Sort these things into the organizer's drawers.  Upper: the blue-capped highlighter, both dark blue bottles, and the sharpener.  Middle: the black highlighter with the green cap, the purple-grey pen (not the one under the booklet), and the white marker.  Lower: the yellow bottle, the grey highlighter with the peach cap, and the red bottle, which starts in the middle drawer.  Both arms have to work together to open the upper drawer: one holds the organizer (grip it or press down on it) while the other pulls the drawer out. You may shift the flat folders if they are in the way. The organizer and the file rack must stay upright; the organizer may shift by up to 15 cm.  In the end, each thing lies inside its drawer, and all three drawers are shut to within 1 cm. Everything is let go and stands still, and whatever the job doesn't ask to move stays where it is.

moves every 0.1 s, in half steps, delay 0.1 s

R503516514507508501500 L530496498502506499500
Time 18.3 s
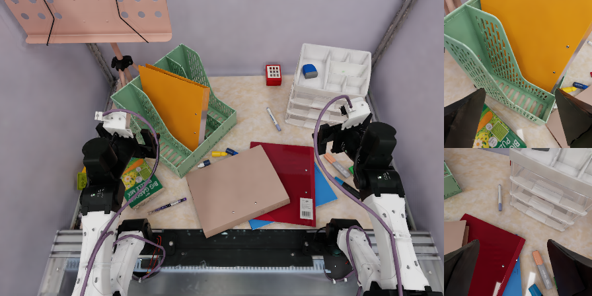C560 R574672364476531592596497527092 L436666362520518596598495480091

R504532529514516502500 L561490496502512499500
R505536536519518502500 L574488496502514499500
R511518548525524505485 L579486495503512496500
R520492560532528506485 L572484499504506494500
R520488569535530507489 L579480500504506494500
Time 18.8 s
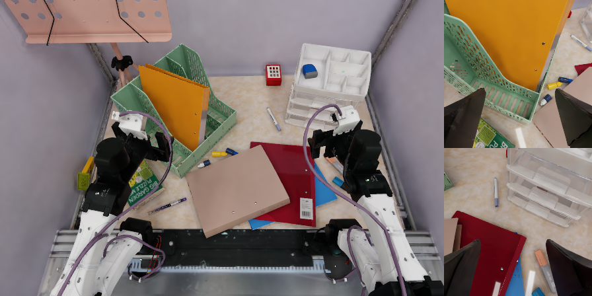C560 R573683367480530593598496522083 L449667360531519593595496469091

R517482554530524507500 L555474503507502492500
R518478552530524507487 L553466507509500491480
R519474553533524508486 L557456506511500490480
R517478559535526507490 L579452504512506489485
R513480547529520508500 L565452505512506489500
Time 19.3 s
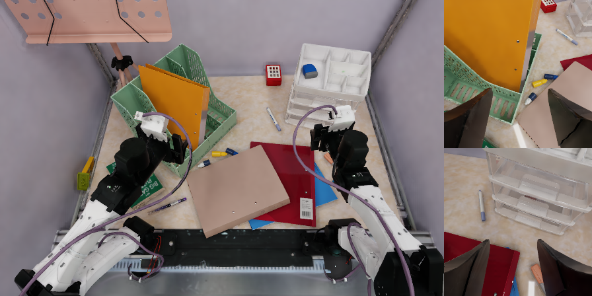C560 R575689377492522597599495509064 L463669359538523590592497461072

R516480544529522508483 L560446516513502486478
R518472545531524509482 L564442523514502484478
R518478552533526508486 L584436527514506484484
R514482540526522507500 L569434521514506484500
R513478529529522508500 L567440530512504485483
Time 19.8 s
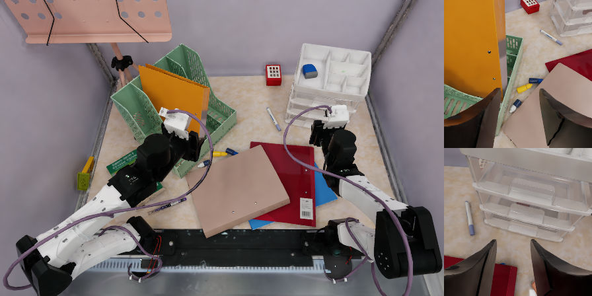C560 R577695385502516599600495498047 L477669361544523587589498455050

R514468522533524508500 L568444537512504485483
R511478521534526509500 L583434543515508481488
R510482515527522509500 L569440534513508482500
R510470511524516508500 L570444536513510482487
R510454506524512508500 L574440538513512482487
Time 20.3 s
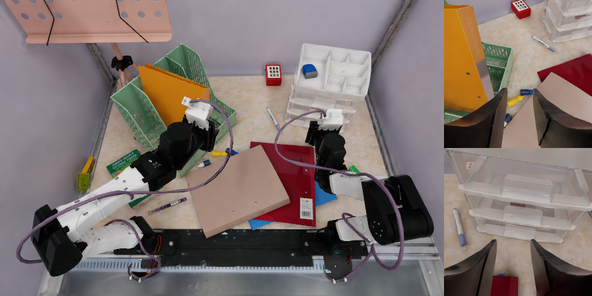C560 R578699388513509599599495488047 L488669368546524585588499453032

R507456505520508508500 L590436548513514482490
R504470503514506506500 L576444535512514485500
R501478502510504506500 L575446536512516485489
R501480502509502504500 L577444539514516484489
R501488502506500504500 L588440553515518486492
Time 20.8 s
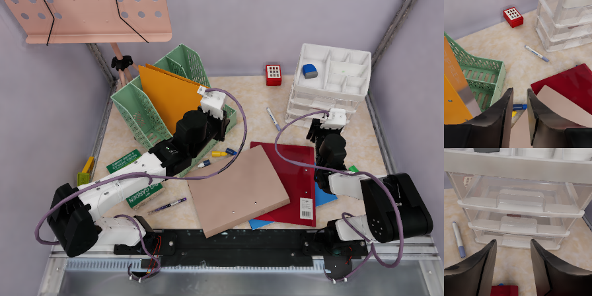C560 R579695389516502599599498484047 L499668376550522584586497449013

R500492500 L571446542515516486500
L568450539514516488492
L570446540516518487492
L584440554518518486500
L568448544516516487500
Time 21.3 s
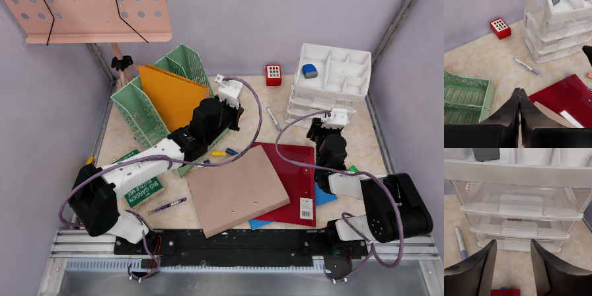C560 R579693389517500599599500483047 L512667384557519580582496443000

L565454543515516490500
L568452544515518490500
L580444555518518486500
L565450543516516487500
L565458539515516490500
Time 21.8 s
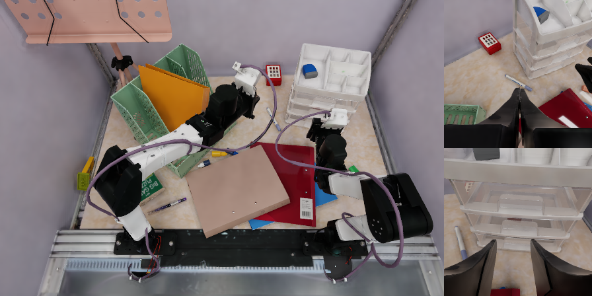C560 R579693389517500599599500483047 L525666393563516576578496437000

L568456541517518489500
L581446553519520488500
L564454541517516489500
L563462539515516490500
L566460540515518490500
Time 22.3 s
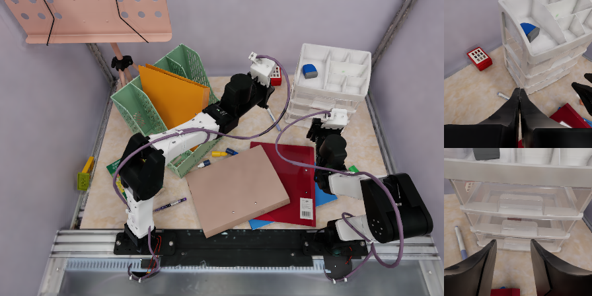C560 R579693389517500599599500483047 L537666402568513572573496432000

L578454552519520488500
L560460539516516492500
L559474535512516494500
L561478536513516495500
L576472546514518493500
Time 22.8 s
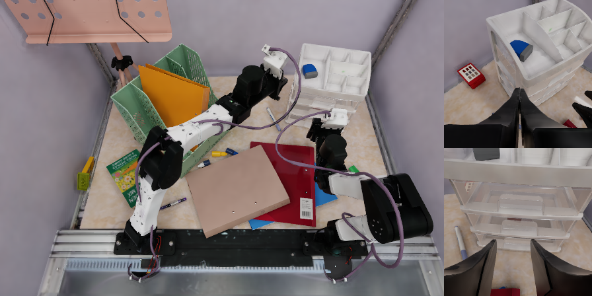C560 R579693389517500599599500483047 L549664410574506567568497426000

L557484536512516496500
L555508532505516502500
L551520530503516505500
L542504525505514502500
L523524510504510503500
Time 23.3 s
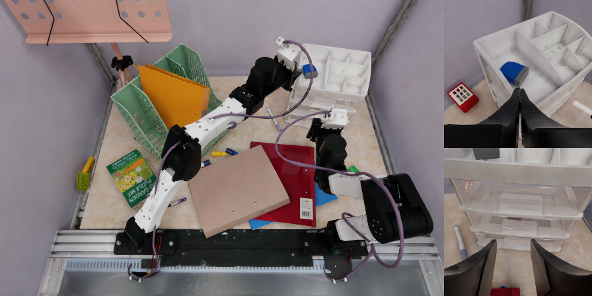C560 R579693389517500599599500483047 L561665419578501562562498422000

L505540497500508504500
L500538496503506501500
L498522496505506497500
L494524501
L490522503
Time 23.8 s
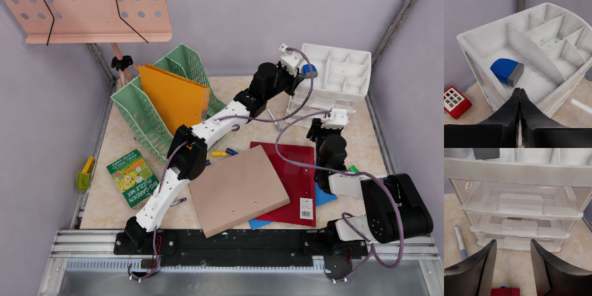C560 R579693389517500599599500483047 L564671418581500558558499419000

L490528503498498505500
L488534504497498508500
L487540505496496509500
L487546505494496510500
L487552505492496511500
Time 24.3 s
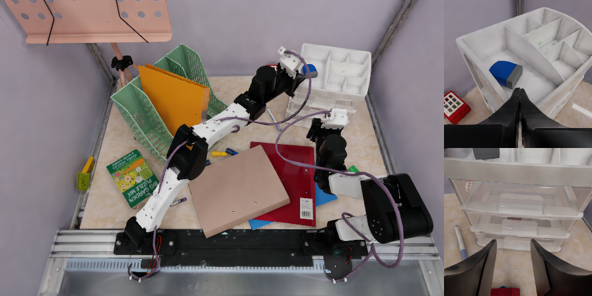C560 R579693389517500599599500483047 L564671418582495557557500418000

L488558506491496514500
L488558506489496514500
L488558506488496515500
L488558506488496515500
L488558506488496515500
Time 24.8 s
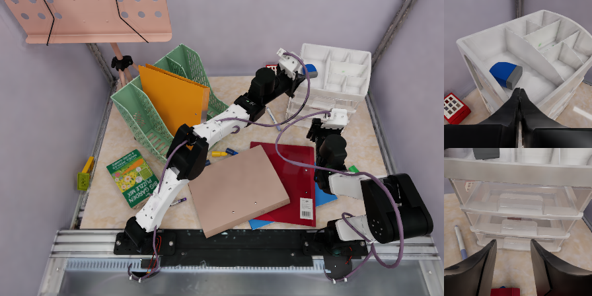C560 R579693389517500599599500483047 L564671418582493557557500418000

L488558506488496515500
L488558506488496515500
L488558506488496515500
L488558506488496515500
R512502523497506499500 L488568506488496515500
